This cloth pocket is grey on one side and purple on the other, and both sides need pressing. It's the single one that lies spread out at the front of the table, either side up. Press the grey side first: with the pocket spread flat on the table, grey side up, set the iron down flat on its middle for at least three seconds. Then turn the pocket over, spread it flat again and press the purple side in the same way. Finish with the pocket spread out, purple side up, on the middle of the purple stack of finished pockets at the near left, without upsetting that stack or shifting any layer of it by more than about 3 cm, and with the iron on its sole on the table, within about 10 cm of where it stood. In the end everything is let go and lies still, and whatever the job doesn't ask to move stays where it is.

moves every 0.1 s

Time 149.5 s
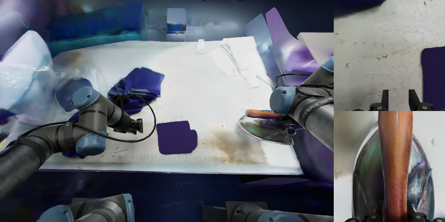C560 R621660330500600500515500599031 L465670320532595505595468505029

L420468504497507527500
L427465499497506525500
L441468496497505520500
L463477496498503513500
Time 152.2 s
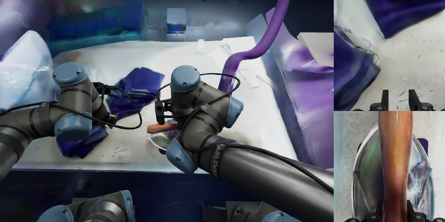C560 R515659319500600500489500599031 L438657320500600500600500498029

hold
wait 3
R499506500
R500519500
R500525500
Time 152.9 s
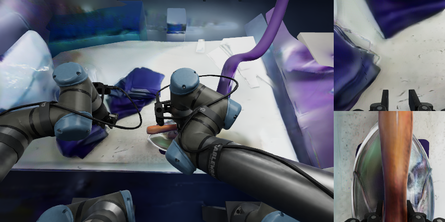C560 R514661319500600500489500599031 L438657320500600500600500498029

R501517500
R500505500
hold
hold
hold
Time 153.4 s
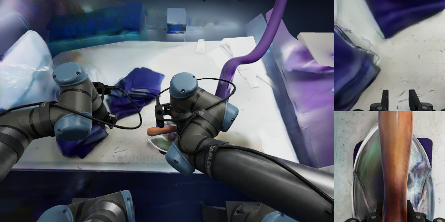C560 R514665319500600500489500599031 L438657320500600500600500498029

R501500500500500500514
R501500500500500500508
R501500500500500500508
hold
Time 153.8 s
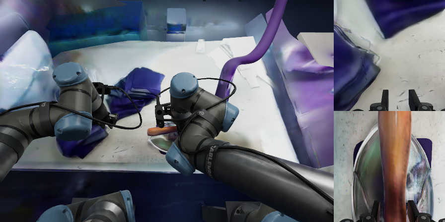C560 R514665319500600500489500599040 L438657320500600500600500498029

R501502500
R501502500
R501502500
hold
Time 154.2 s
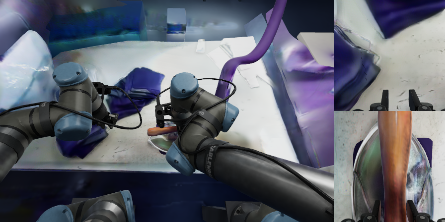C560 R514665319500600500489500599038 L438657320500600500600500498029

hold
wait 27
R499500500500500500461
R500500500500500500461
R500500500500500500463
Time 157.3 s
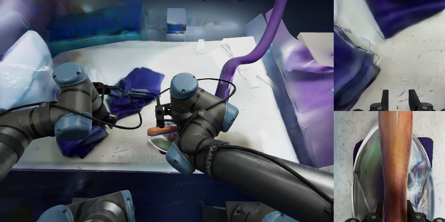C560 R514666319500600500489500599031 L438657320500600500600500498029

R500500500500500500470
R500500500500500500470
R500500500500500500470
R500494500
R500488500
R499482500
R497481501
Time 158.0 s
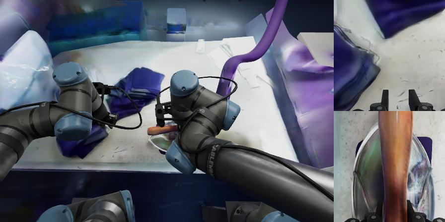C560 R515662319501600500489501599031 L438657320500600500600500498029

R498488501
R498494501
R498497501
R498497501
R498498501
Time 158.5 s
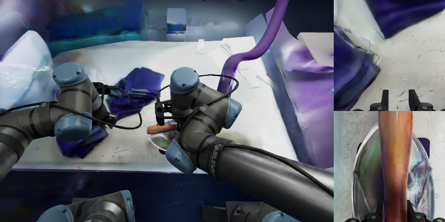C560 R515660319501600500489500599031 L438657320500600500600500498029

R499498500
hold
hold
hold
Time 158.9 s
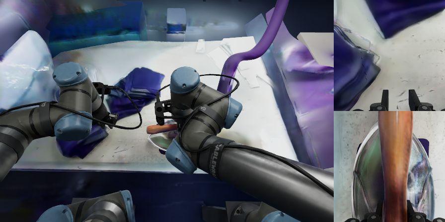C560 R514660319500600500489500599031 L438657320500600500600500498029

R500499509
R503495533500503500490
R512491568500507500490
R527490600500510500490
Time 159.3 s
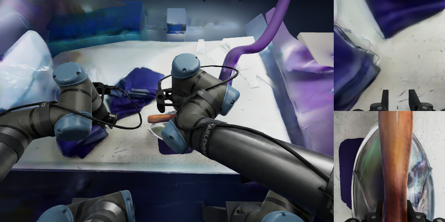C560 R515658330500600500492500600031 L438657320500600500600500498029

R546494621500511500490
R567499629500512500490
R586505624500512500490
R594509607499511500490
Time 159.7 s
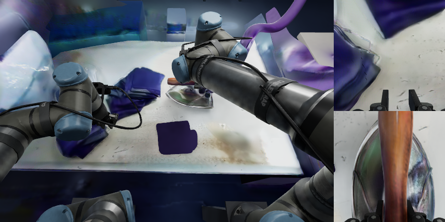C560 R541657380500600500509500600031 L438657320500600500600500498029

R587511581499509500490
R561509549499506500490
R529505521
R507502504
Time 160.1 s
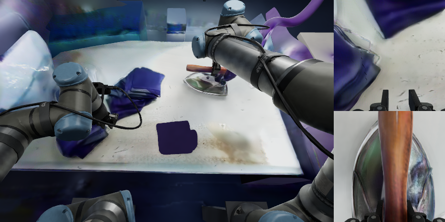C560 R560659397500600500515500599031 L438657320500600500600500498029

hold
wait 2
R500508500
R500521500
R500526500
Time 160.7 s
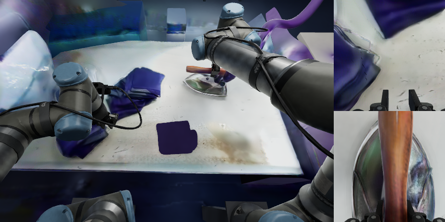C560 R560663397500600500515501599031 L438657320500600500600500498029

R501518499
R500506500
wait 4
L503502501
L514505504500499500500
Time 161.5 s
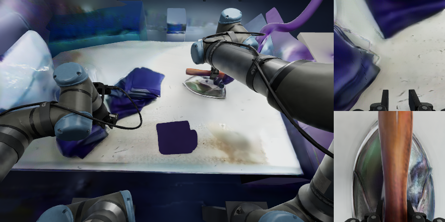C560 R560666397500600499515501599031 L439657320500600500600500499029

L529511508500498500500
L545516510500497500500
L557521509500496499500
L566525504500496499500
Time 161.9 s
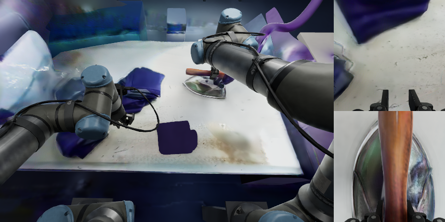C560 R560666397500600499515501599031 L455664323500600499600500503029

L571528499500495500500
L572529493501495500500
L569528488501495500500
L560525484500497500500
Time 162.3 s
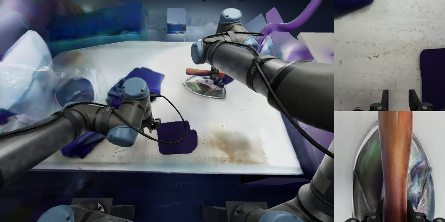C560 R560666397500600499515501599031 L480674320500600500600500508029

L547520484499498500500
L529512490
L513505496
L504501500
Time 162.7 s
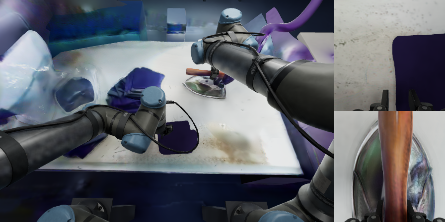C560 R560666397500600499515501599031 L490678316500600499600500510029

hold
hold
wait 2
R501500500500500500540 L500506500
R501499500500500500540 L500512500
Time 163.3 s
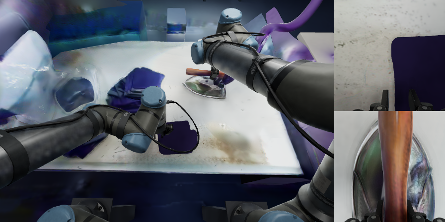C560 R560666397500600500515501599035 L491679317500600500600500510029

R500499500500500500540 L499517499
R501500499500500499531 L499517499
R501500499500500499520 L499511498
R500500499500500500508 L499506499
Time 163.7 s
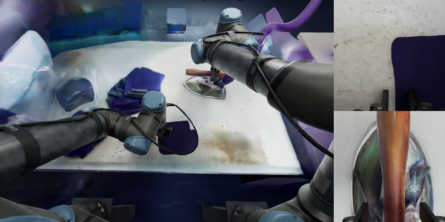C560 R560666397500600500516500599070 L491684317500600500600500510029

R499501499 L499501499500499500470
L500501499500499500470
L499501499500499500471
L499501499500500500486
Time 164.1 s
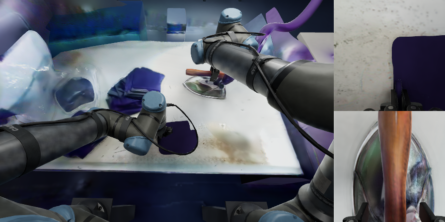C560 R560666397500600500515500599070 L491684317500600500599500510009

L499501499500500500491
L500500500500500500491
R500494500 L500500500500500500491
R500488500
R500483500
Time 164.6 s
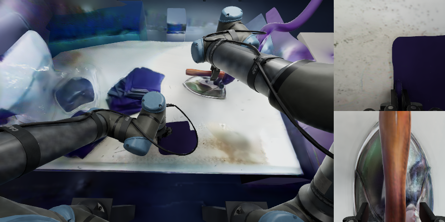C560 R560664397500600500515500599070 L490684316500600500599500510009

R500482500
R500482500 L500494500500501499491
R500482500 L499488500500501498491
R500483501 L499483500500502497491
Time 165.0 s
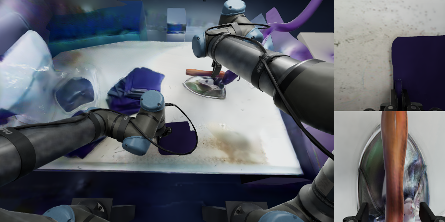C560 R560659397500600500515500599070 L490683316501600499600499509009

R500483501 L499483501500501496491
R500483501 L498483501501503494491
R500483500 L497483501501503493491
R500483500 L496484500501504492491
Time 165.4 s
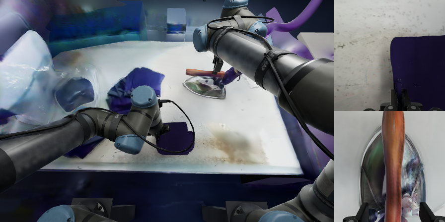C560 R560652397500600500515500599070 L489676316509600500599491506009

R500483500 L496485500500504492491
R500488501 L497488499500503493491
R500494501 L498491499500502495491
L499494499500501497491
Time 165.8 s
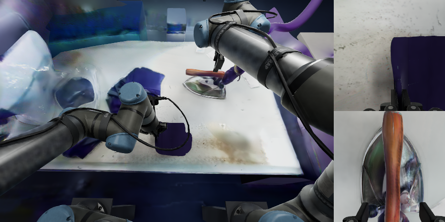C560 R560649397500600500515500599070 L489672316517599500598483503009

L498495500500502498491
L499496499500501498491
L499496500500501498491
L499496499500501498491
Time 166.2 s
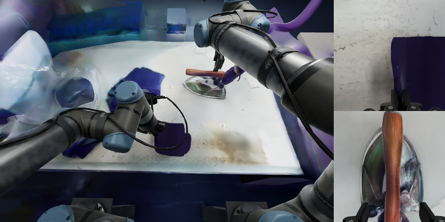C560 R560648397500600500515500599070 L488670316520598500598480501009

L499497500500501498491
L499497500
L499498499500501498491
L499497499
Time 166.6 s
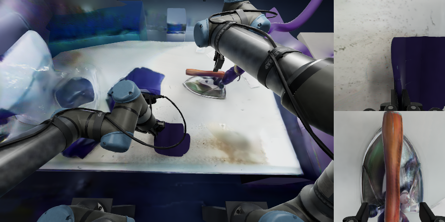C560 R560648397500600500515500599070 L488669316522598500598478500009

L499497499
L499497500500500499491
L499497501500501498491
L500497501
